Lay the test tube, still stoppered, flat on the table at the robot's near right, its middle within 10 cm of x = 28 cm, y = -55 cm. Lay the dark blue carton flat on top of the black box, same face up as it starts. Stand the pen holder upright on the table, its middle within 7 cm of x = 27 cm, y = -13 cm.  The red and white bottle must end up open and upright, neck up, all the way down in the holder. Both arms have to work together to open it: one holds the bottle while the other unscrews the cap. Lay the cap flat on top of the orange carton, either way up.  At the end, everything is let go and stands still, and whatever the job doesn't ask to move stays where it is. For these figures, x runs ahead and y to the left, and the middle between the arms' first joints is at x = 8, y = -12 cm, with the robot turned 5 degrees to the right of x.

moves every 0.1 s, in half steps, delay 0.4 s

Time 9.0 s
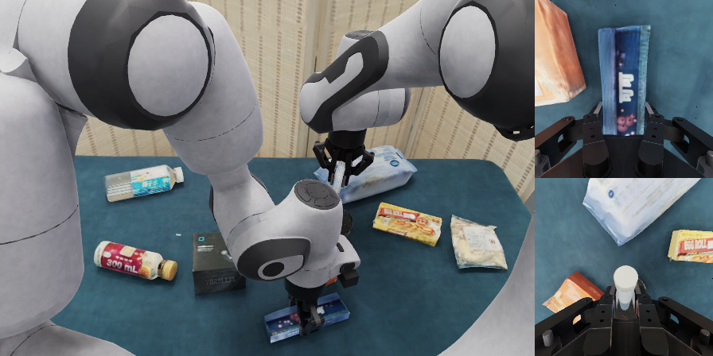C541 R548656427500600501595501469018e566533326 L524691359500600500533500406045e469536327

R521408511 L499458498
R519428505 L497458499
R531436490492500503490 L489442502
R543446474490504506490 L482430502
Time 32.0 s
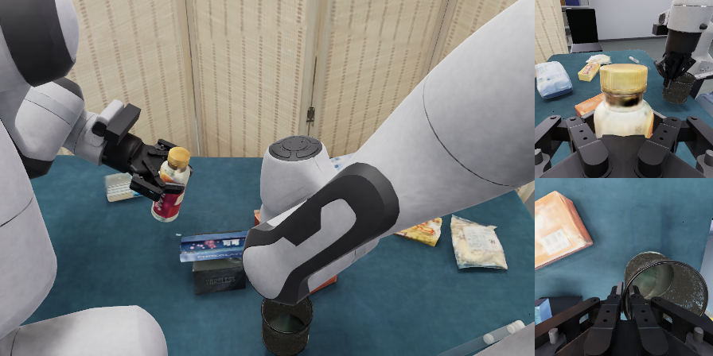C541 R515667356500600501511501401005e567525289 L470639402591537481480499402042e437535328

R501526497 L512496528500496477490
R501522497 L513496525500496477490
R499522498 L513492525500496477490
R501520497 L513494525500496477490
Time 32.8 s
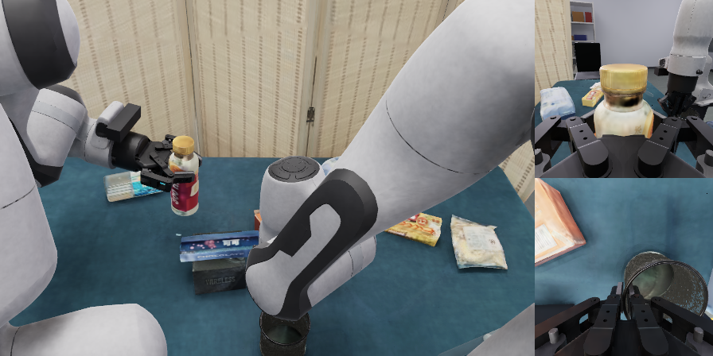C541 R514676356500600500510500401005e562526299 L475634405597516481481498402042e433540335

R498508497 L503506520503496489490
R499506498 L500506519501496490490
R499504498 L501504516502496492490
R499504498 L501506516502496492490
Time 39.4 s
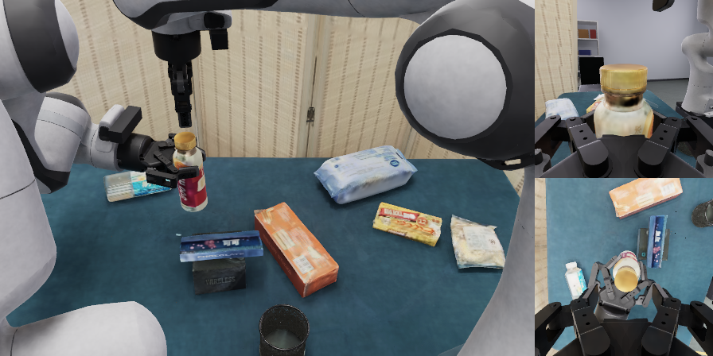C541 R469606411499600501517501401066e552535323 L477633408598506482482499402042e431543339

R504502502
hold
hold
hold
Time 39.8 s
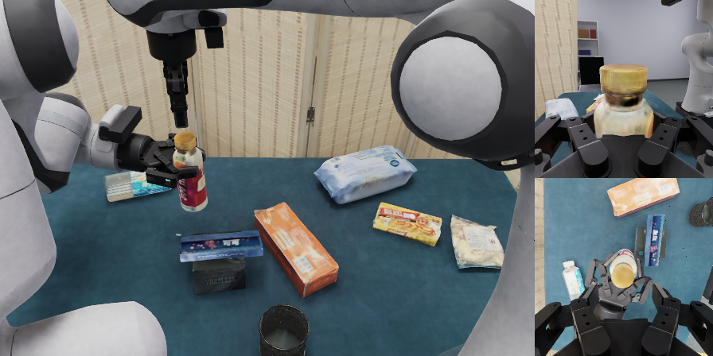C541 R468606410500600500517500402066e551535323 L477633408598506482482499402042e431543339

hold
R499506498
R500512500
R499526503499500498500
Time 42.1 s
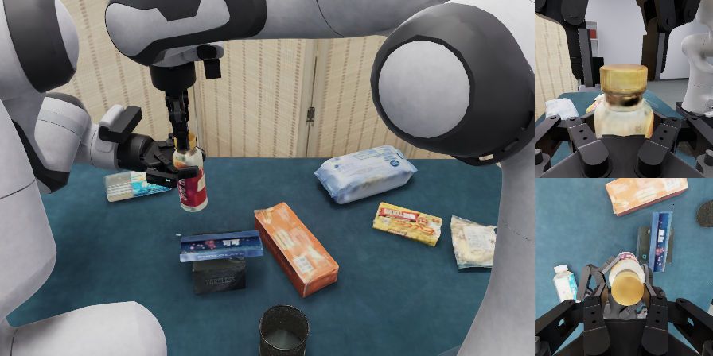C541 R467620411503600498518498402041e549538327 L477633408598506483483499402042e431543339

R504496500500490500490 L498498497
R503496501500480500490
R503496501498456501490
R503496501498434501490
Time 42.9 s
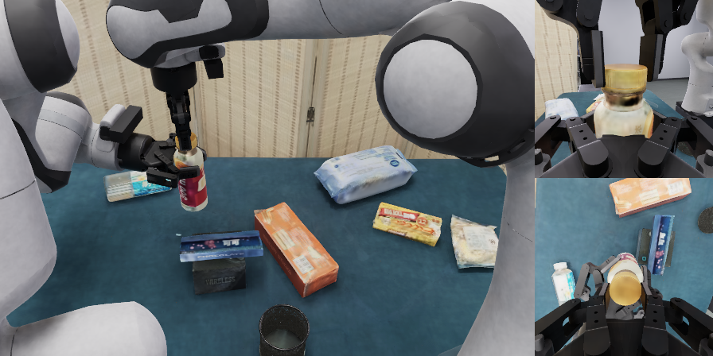C541 R468620410503600499527499404037e549537326 L477633408598506482482500402042e431543339

R503494505496388500490
R503494505496388500490
R503494505496388500490
R501492506496388500490
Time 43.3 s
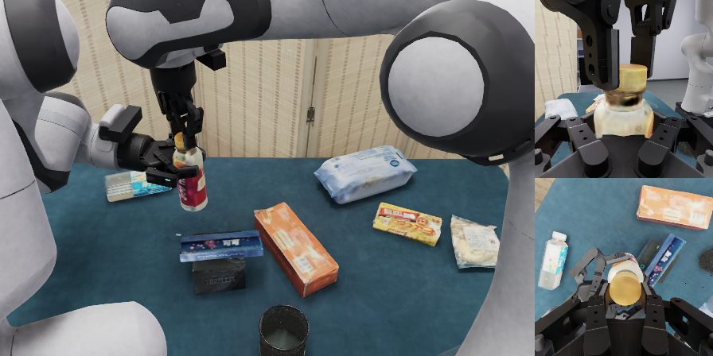C541 R467619410503600500568498427037e550537326 L477633408598506482482500402042e431543339

R503492508496388500490
R503494508494388499490
R503496508494388499490 L503504501
R504496507493390500490 L503504501
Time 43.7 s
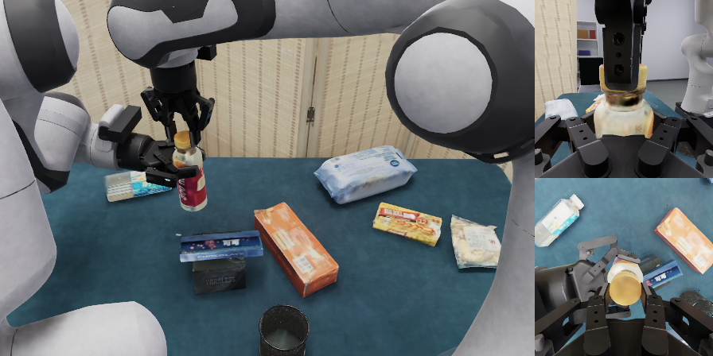C541 R468619410503600500596497473037e551537327 L477632408598506482482499402042e431543339

R504498507493390500490 L504504500
R504498507493388500490 L504504500
R501498506492396498490 L504504500
R501498506493402497490 L503502501
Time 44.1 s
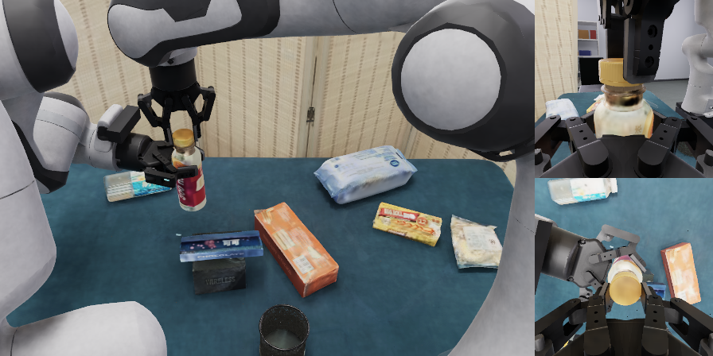C541 R467618410503600501596497528037e552537327 L476632408598506482482499402042e431543339

R501500506493422497490 L504502502
R500500507493440500490
R500498507493462500490
R499494506493478500490
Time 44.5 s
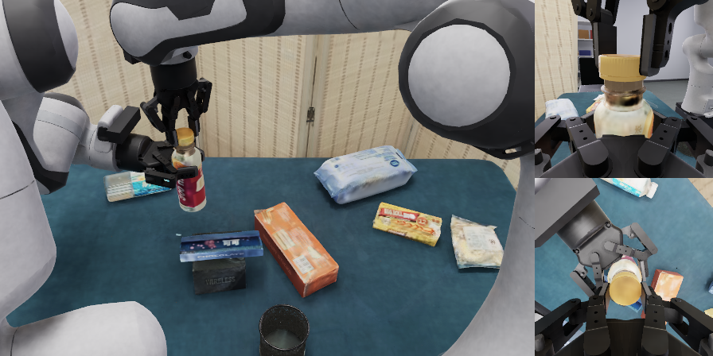C541 R468617410503600502569497573037e553537327 L476633408598506483483499402042e431543339

R499486506493488500490
R496476505493492500490
R496472505493492500490
R496470505493494500490
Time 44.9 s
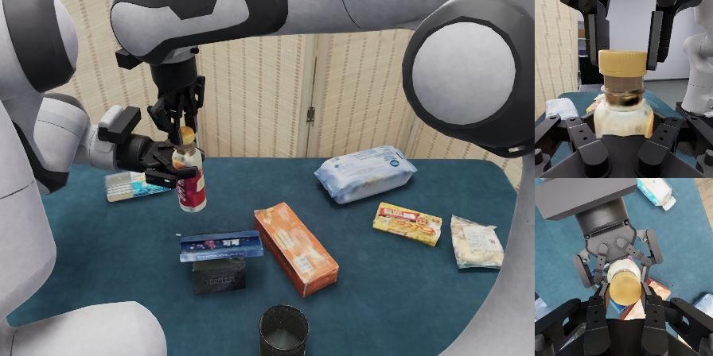C541 R468617410503600502546497589037e553537327 L476633408598506483483499402042e431543339

R495476503493494500490
R495484503493494500490
R494488501493494500490
R494492501493496500490
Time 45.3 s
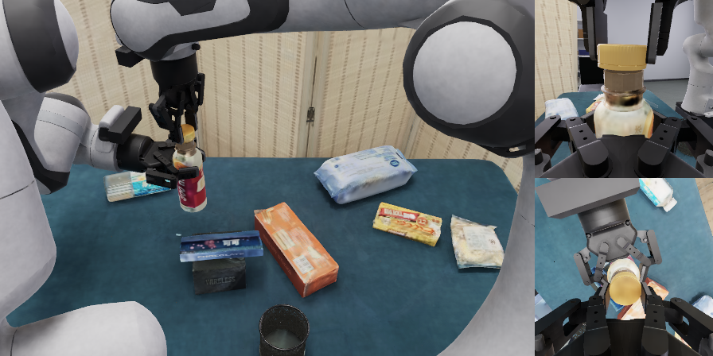C541 R468615410503600502544497590037e554537327 L477633408598506482482499402042e431543339

R494492501493496500490
R494492501494496501490
R491492505494496501490
R491496505
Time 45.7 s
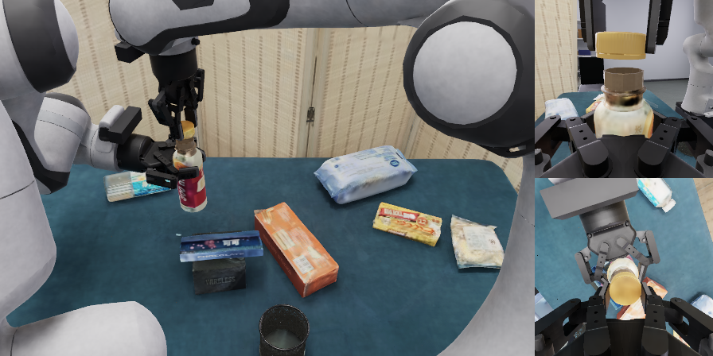C541 R468614410503600502544497590037e554537327 L477633408598506482482499402042e431543339

R491500505
R493504504
R496504500
hold
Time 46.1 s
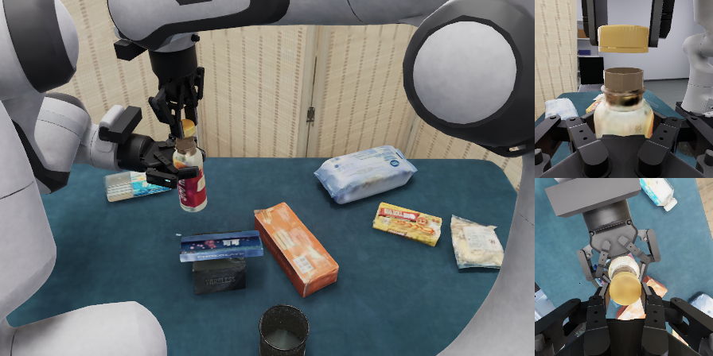C541 R469612410504600500543498590037e554537328 L477633408598506482482499402042e431543339

hold
R501496497
R502496496
R503498498
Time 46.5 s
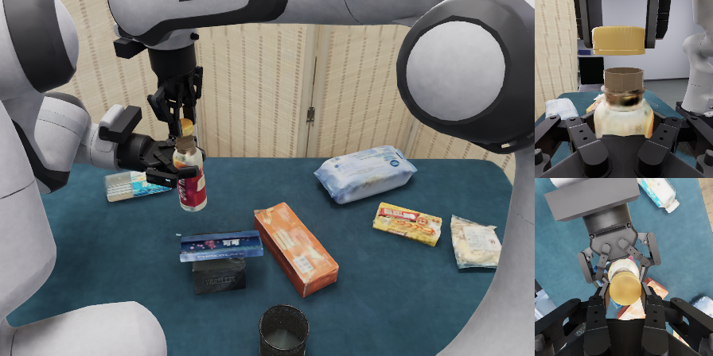C541 R468613411503600499542500591037e553538330 L477633408598506482482500402042e431543339

R503498498
R503498498
R503498498
R503498498
R510498496 L502498487
R515496498 L506498475
R527494495 L511496446
R536494494 L518494418
R535496492 L518490418
R539498490 L519484406499500503490
R542498488 L520480399
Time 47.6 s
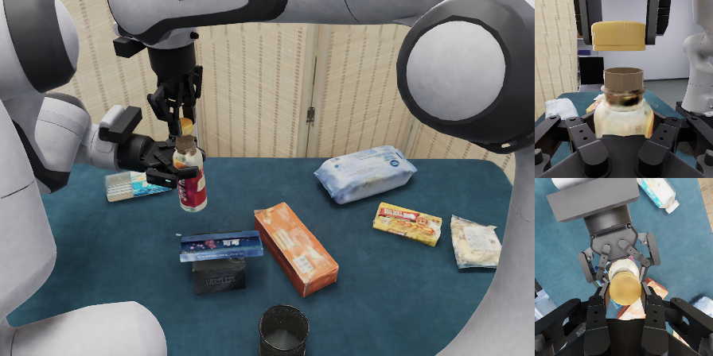C541 R468612411503600499542500591037e553538330 L477633408598506482482500402042e431543339

R545498486 L521478389501500506490
R537500487 L514482409503500505490
R540498489 L520482407503498505490
R545500489 L526484404501498506490
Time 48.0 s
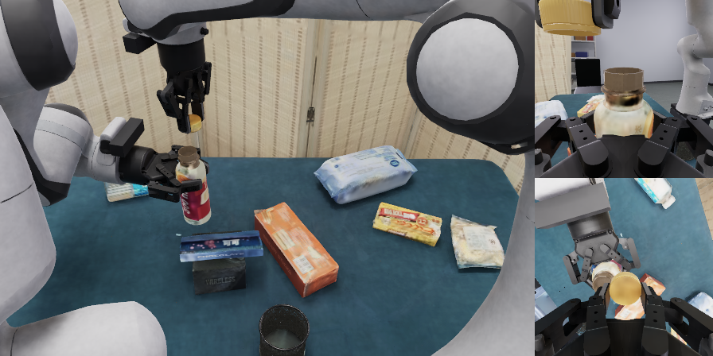C541 R472611412503600499542500591037e555536328 L479634399598504480481499402042e432541336

R550500490 L530486397501498506490
R559502492 L544486393501500506490
R563504492 L556486393503500508490
R564506493 L564486397503500508490
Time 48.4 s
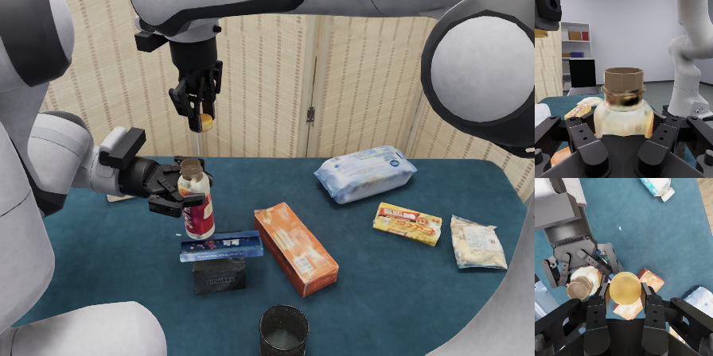C541 R478610411504600498542500591037e557534325 L482632387598504479479499402042e435536330

R564514493505500504490 L573486405504498507490
R566520492506500506490 L578484414503496505490
R567526491506500506490 L583484418503496505490
R551522492505500504490 L563488438503496505490
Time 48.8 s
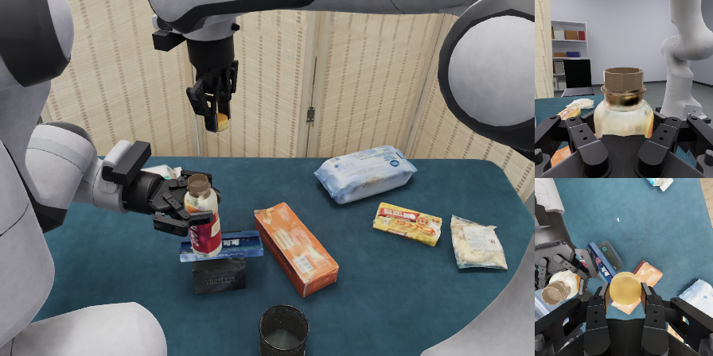C541 R485609410504600497542501591037e559532320 L488632375597505477477499403042e438532322

R554524492505500504490 L561488439503496505490
R554526492505500504490 L564488439502494503490
R564532493506500506490 L572488434502494503490
R551526495505500504490 L557492444500494504490
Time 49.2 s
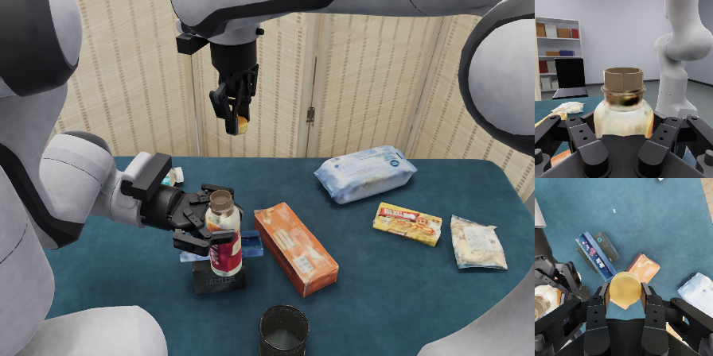C541 R494611410503600497542501591037e561530315 L498630364596506474474499403042e444529314

R555532494505500504490 L559494440501496506490
R555536494505500504490 L560494437501494506490
R557540493506500506490 L568494435501494506490
R564556493506500506490 L568500432501496506490
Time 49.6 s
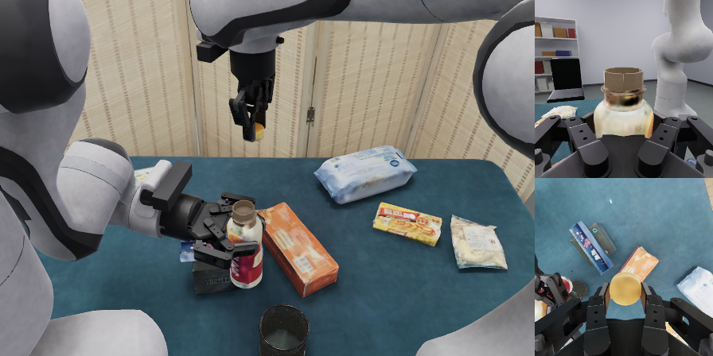C541 R502614409503600497542501591037e563528311 L507629357596506473473500404042e448527308

R567566494506500506490 L565506434501496506490
R550554493505500504490 L543508452500494504490
R538566493505500504490 L525518468500494504490
R527574495507500503490 L511528484500492504490
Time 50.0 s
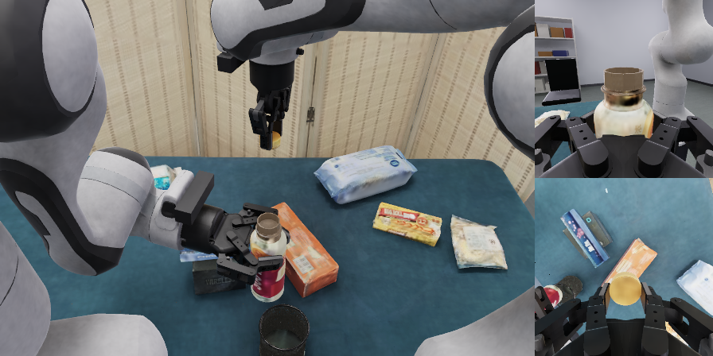C541 R510618409503600497542502591037e564527308 L517629349596506472472500404042e452526301

R518564496507500503490 L505526492500492504490
R515576498505500504490 L502532496499492503490
R513586502 L503538498498494501490
R510580505 L503536498
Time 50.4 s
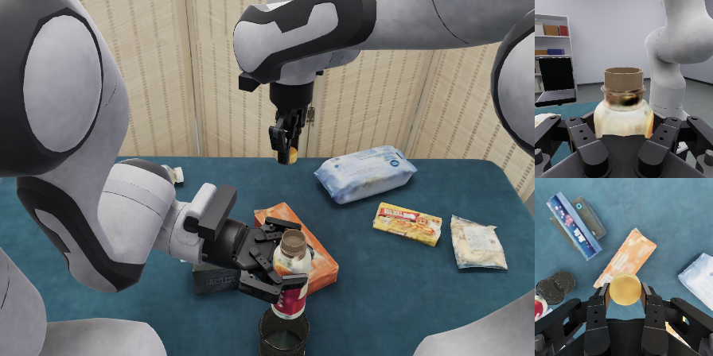C541 R517627408502600497542502591037e565527306 L524630343595508471471500404042e454525296

R510592508 L504542502
R511598510 L505544504
R509586511 L507538507
R508592509 L507542507
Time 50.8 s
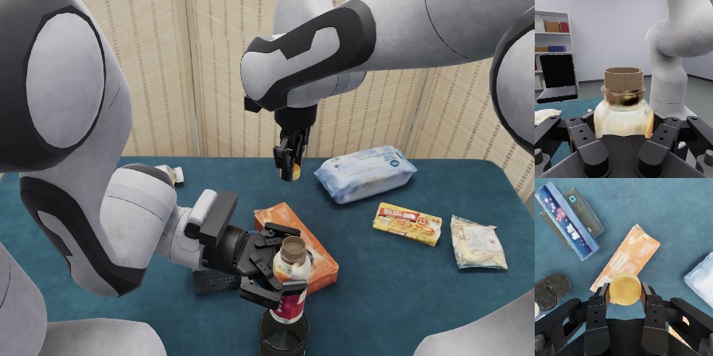C541 R519636407501600498542501591037e565527308 L524633342596510472472501404042e454525298

R506596510 L507548507
R505576511 L506540506
R504578510 L505544504
R501580509 L505548504
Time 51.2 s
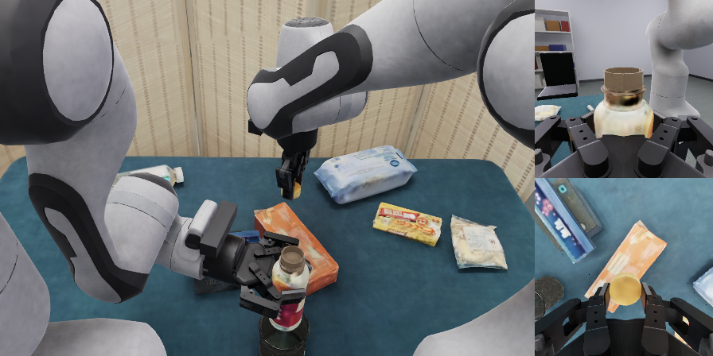C541 R520648406500600498541502591037e565529313 L524638342596510472472500404042e453526305

R501578509504504500490 L504556502
R499578506 L504562502
R497570507 L504564500
R494562506 L503562501
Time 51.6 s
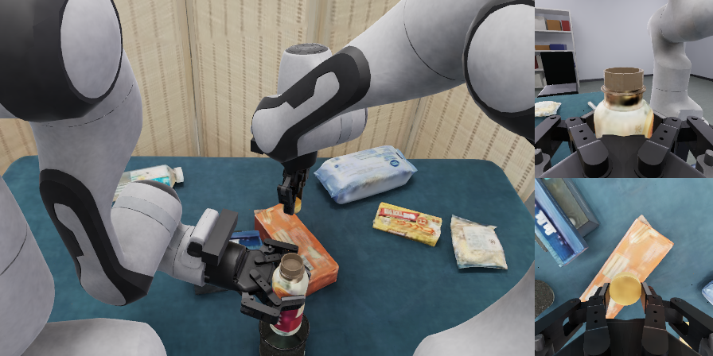C541 R521658407500600498541502591037e566531320 L524643343596509473473500404042e452528313

R494544506 L502548499
R494536506506502501490 L501544497
R494530506507502500490 L498538497
R495528508507502500490 L496536498
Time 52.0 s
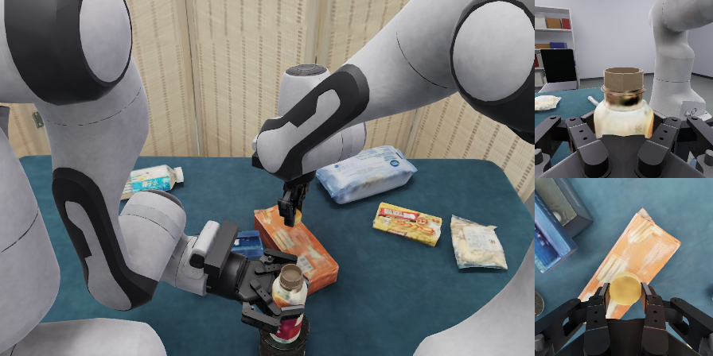C541 R522667407500600497542502591037e566533326 L524651343596510473473501404042e451531322

R496526505 L493528497
R495526503 L493526497
R497526502 L492526495
R498526504 L491526494
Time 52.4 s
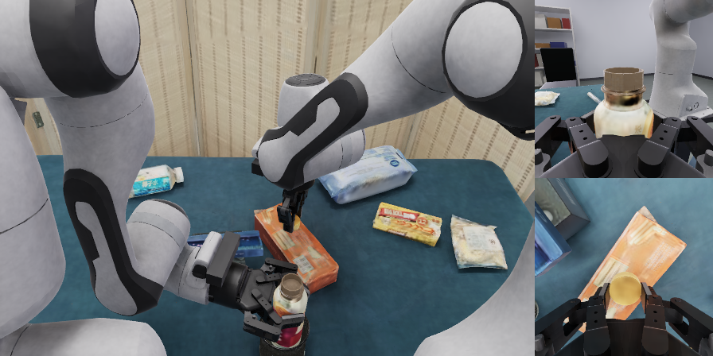C541 R522671407500600498542502591037e566535329 L525656343596509473473500404042e450535330

R498524504 L492522491
R498524504 L492520491
R495522503 L492518491
R495520503 L492514491
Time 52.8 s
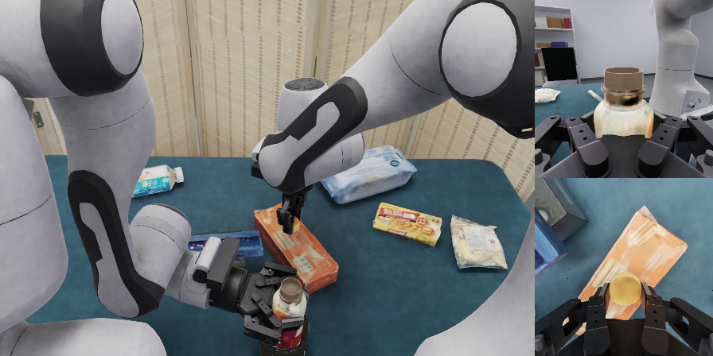C541 R522673407500600498542502591037e566536330 L525659344596509474474500404042e450538334

R495518503 L492512491
R495516503 L492508491
R496514505 L492508491
R497512502 L492506491
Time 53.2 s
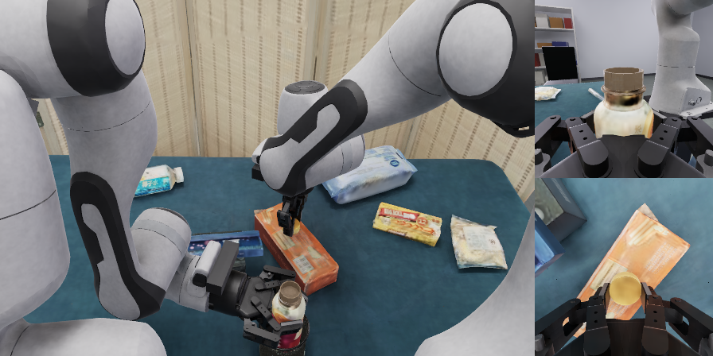C541 R522674407500600498542502591037e566536331 L525661344596509474474500403042e450539337

R497510499 L491506489
R500504500 L494506490
L496504490
L497502492
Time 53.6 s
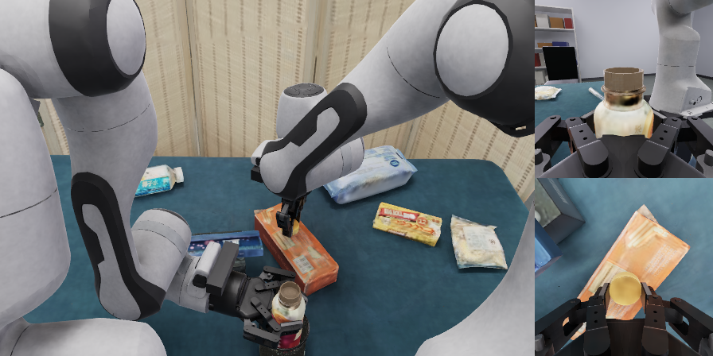C541 R521676408500600499542500591037e566537332 L525662344596508474474500403042e449540337

L499500494
L500498496
hold
hold
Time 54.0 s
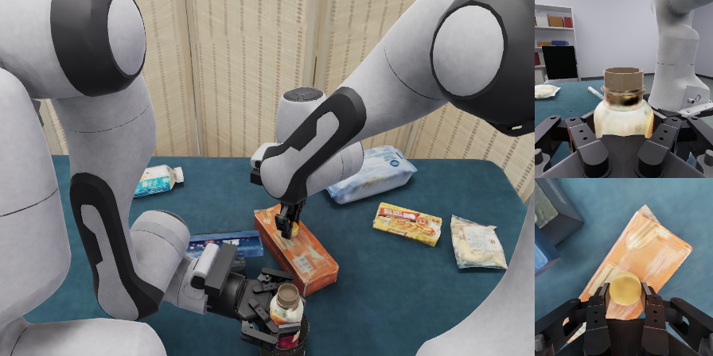C541 R521677408500600500543500590037e565537332 L524663343596509474474500403042e449540338

hold
hold
hold
R500496500500498500523 L500498500500500500540
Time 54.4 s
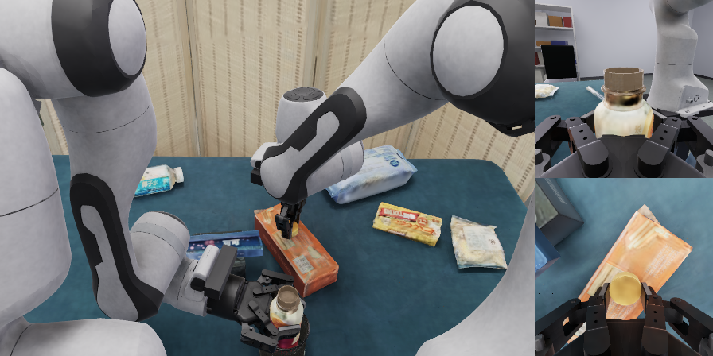C541 R521677408500600500543500590037e565537332 L524663342596509474474499403042e449540338

R500496500499498498523 L500498500500500500540
R500496500499498498523 L500498500500500500540
R502498499499498498517 L500498500500500500536
R502498499499500498508 L500498500500500500527
L500498500500500500518
L500498500500500500509
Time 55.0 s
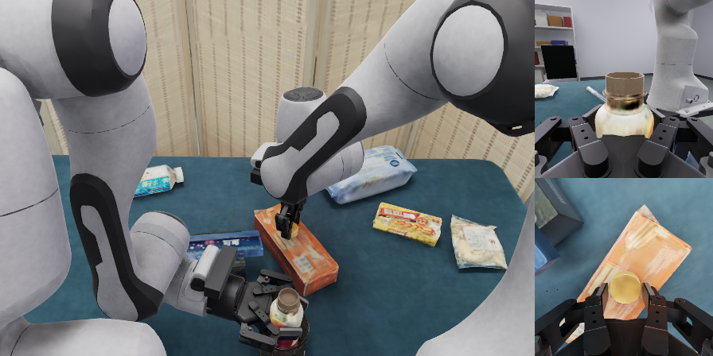C541 R521677408500600500542500591047e565537332 L524663342596509474474499403054e449540338

hold
R501492497 L491496501
R499486498 L485496502
R498466501 L465492508
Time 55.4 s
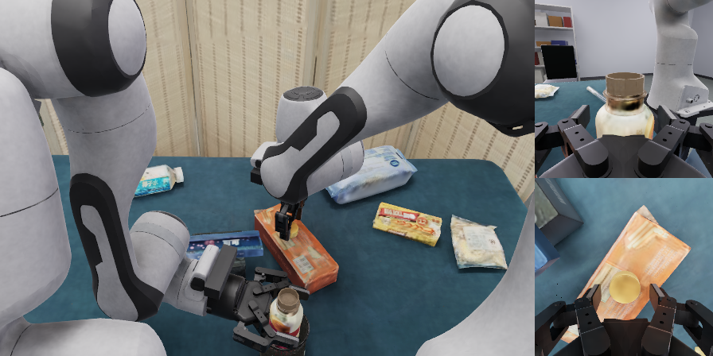C541 R521677408500600501542499591060e565537332 L524663342596509474474500403085e449540338

R498450501 L446488515
R502428503 L427480522
R507410503 L414474528
R508424502 L430476524
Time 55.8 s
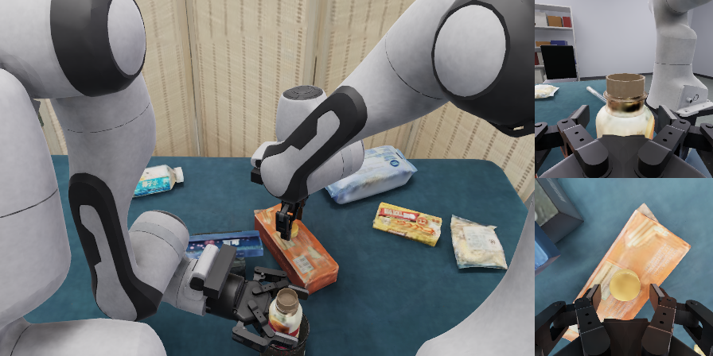C541 R522676408501600500542499591060e565536331 L523663342596509473473500404085e449540337

R520414506 L430460524
R529406508497498507500 L433444520
R533402512497498507500 L436430518
R536402516499500506500 L441422518
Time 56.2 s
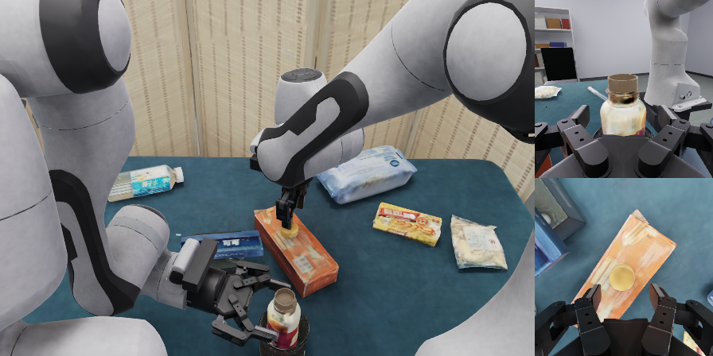C541 R522666409503600501542498591060e566533326 L514660344596509473473502404085e446538335

R526422512 L454432512
R516444507499498506500 L466444507
R504472500497498507500 L479466501
R498492497495498508500 L487484498
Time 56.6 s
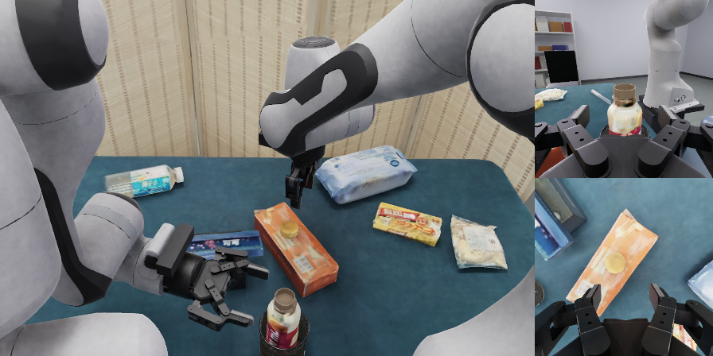C541 R527653411503600501542498591060e566530317 L505653348596508473473501404085e443535329

R496502498494500506500 L492494498
R496504498496500505500 L493500500494498501500
R496504500497500507500 L491502501
R494504501497500507500 L492500503
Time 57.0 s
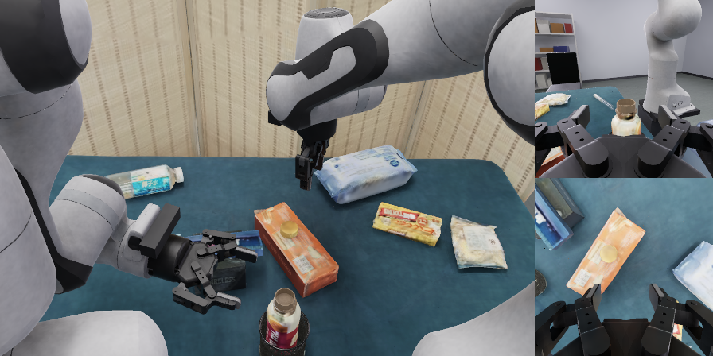C541 R530644413503600502542497591060e567528312 L501645349596509473473502404085e443530319

R497504502497500507500 L492500503
R497504502 L495500503
R497504502
R495504503
